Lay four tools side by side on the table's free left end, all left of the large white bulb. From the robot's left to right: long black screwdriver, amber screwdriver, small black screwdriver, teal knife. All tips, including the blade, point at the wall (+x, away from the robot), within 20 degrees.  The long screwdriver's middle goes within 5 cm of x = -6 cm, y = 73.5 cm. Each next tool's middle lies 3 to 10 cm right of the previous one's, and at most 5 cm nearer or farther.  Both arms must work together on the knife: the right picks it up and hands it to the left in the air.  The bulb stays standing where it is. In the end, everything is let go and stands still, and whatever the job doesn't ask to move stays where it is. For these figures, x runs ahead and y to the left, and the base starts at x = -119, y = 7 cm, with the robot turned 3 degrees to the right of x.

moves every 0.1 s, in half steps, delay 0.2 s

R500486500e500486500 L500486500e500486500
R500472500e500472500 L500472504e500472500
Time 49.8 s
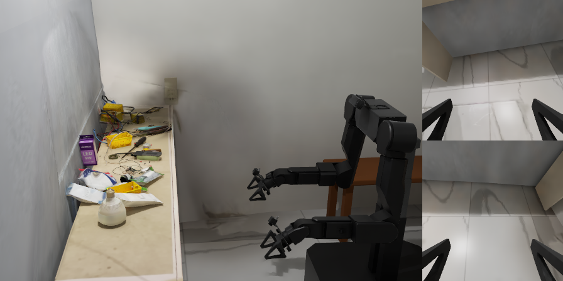C520 R548775791418556505497487599099e665747802 L551770654416552487495516599099e669746654

R500460500e500458500 L500458504e500458500
R500448500e500446500 L500448504e500448500
R500440500e500438500 L500440504e500438500
R500432500e500430500 L500432504e500430500
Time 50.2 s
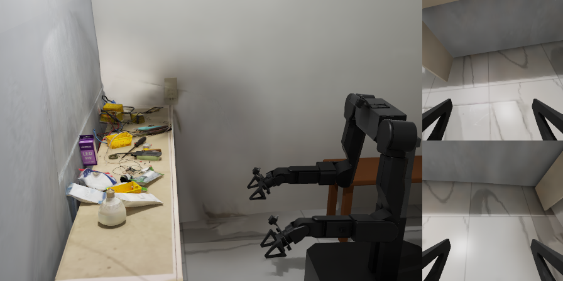C520 R548773791418556505497487599099e665746802 L551768654416552487495516599100e669745654

R500424500e500424500 L500424502e500424500
R498418502e500416500 L498416502e500416500
R498418500e500408498 L498416500e500408500
R498420498e500400496 L498416500e500400502
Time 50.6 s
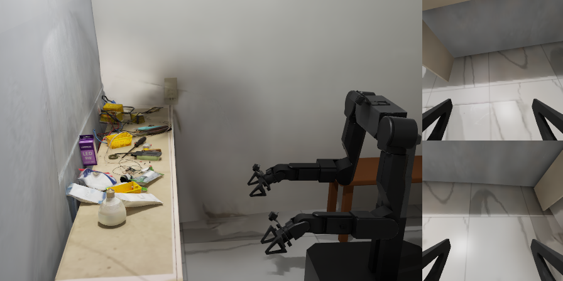C520 R549768791418557506498487599099e665743802 L552764654416553487495516599100e669742654

R498418496e500392494 L498416502e500392506
R498418496e500386492 L498418502e502386508
R496416496e500378490 L496418504e502378510
R496418496e503370486 L498418502e501372512
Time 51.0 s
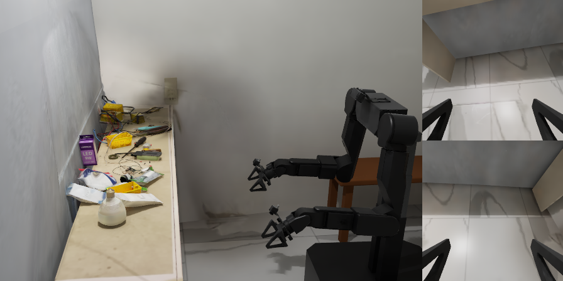C520 R549761792418557506498487599099e665739803 L552757654416553487494516599100e669738652

R496430498e503378484 L496428502e503378514
R494444498e503384482 L494440502e503386518
R496442498e503376482 L496436502e503378518
R498448500e503382482 L496442500e503384518
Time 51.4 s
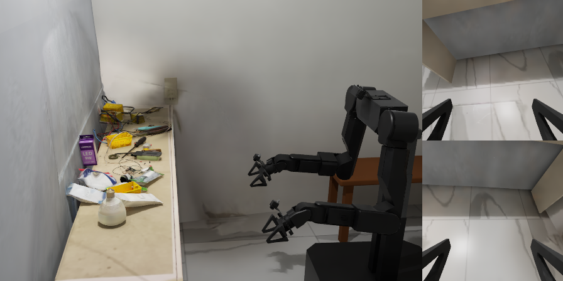C520 R549755791418557506498487599099e664736804 L552752654416553487495516599100e669735652

R498438498e503374482 L496436502e503376518
R498444498e503380482 L496442500e503382518
R496436498e503372482 L496434502e503374518
R498444498e503378482 L496440500e503380518
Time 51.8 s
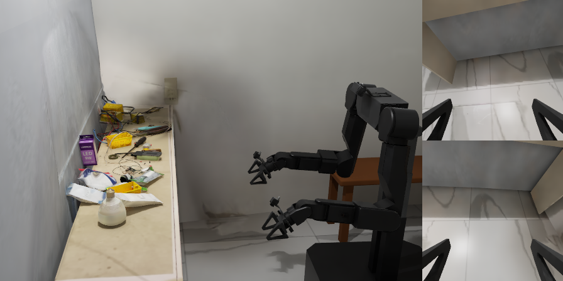C520 R549752791418557506498487599099e664733804 L552749654416553487495516599100e669732652

R496448498e503384482 L496444502e503386518
R498442498e503376482 L496438502e503378518
R498448498e503382482 L496442500e503384518
R498440498e503374482 L496436502e503376518
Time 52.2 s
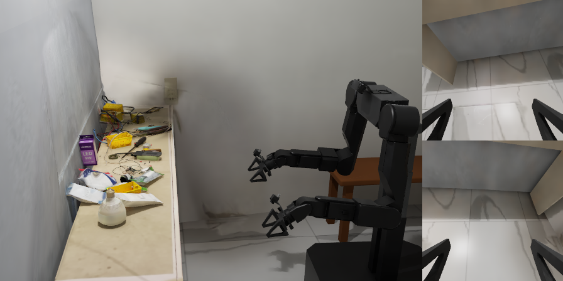C520 R549749791418556506498487599099e664730804 L552745654416553487495516599100e669729652

R498446498e503380482 L496442500e503382518
R498438498e503372482 L496434500e503374518
R498444498e503378482 L496440500e503380518
R496450498e503384482 L496446502e503386518
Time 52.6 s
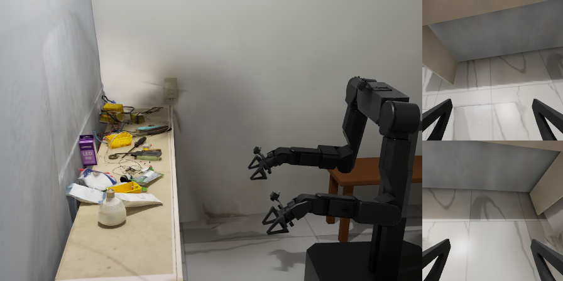C520 R549746791418557506498487599099e664727804 L552743654416553487495516599100e669726652

R498442498e503376482 L496438500e503378518
R500448498e503382482 L498444500e503384518
R498440498e503374482 L496436502e503376518
R498446498e503380482 L496442500e503382518
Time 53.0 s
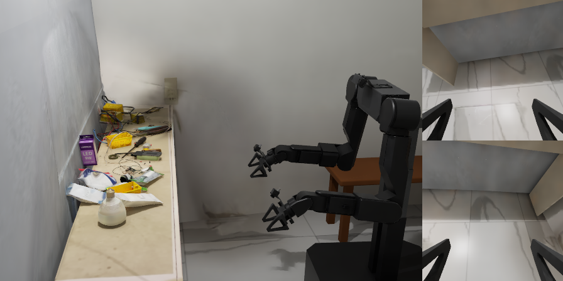C520 R549743791418556506498487599099e664724804 L552739654416553487495516599100e669723652

R498438498e503372482 L496434502e503374518
R498444498e503378482 L496440500e503380518
R496448498e503384482 L496444502e503386518
R498442498e503376482 L496438500e503378518
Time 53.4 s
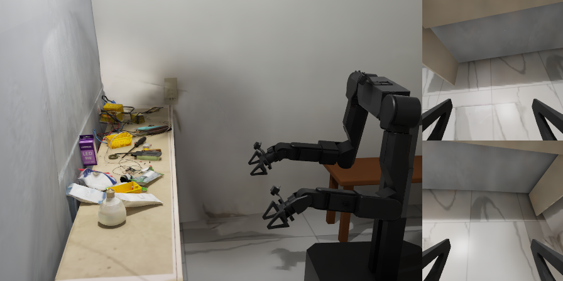C520 R549740791418557506498487599099e664721804 L552737654416553487495516599100e669720652

R498448498e503382482 L496444500e503384518
R498440498e503374482 L496436500e503376518
R498446498e503380482 L496442500e503382518
R498438498e503372482 L496434500e503374518
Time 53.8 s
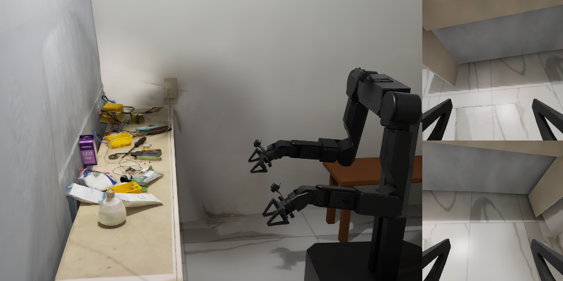C520 R549737791418556506498487599099e664718804 L552733654416553487495516599100e669717652

R498444498e503378482 L496440500e503380518
R496450498e503384482 L496446500e503386518
R496442498e503376482 L496438500e503378518
R498448498e503382482 L498444500e503384518
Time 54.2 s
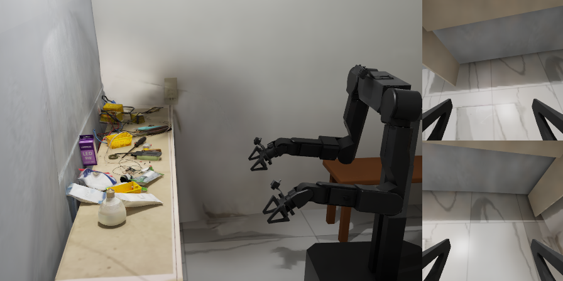C520 R549734791418556506498487599099e664715804 L552730654416553487495516599100e669714652

R498448498e503382482 L496444500e503384518
R498454498e503388482 L496450500e503390518
R498460498e503394482 L498456502e503396518
R500466498e503400482 L498462502e503402518
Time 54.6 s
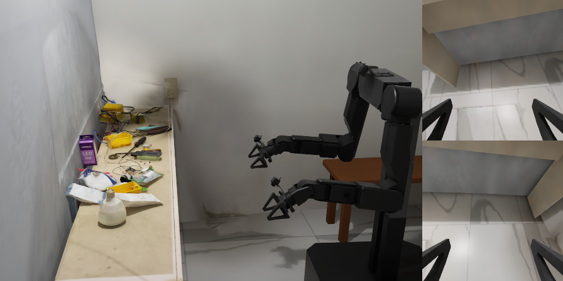C520 R548731791417556506498487599099e664712804 L552727655416552487495516599100e669711652

R500468498e503406484 L500466502e503408518
R500468498e503412484 L500468502e503412516
R502470496e503418484 L500468502e501418516
R502468496e503424484 L500466504e501424516
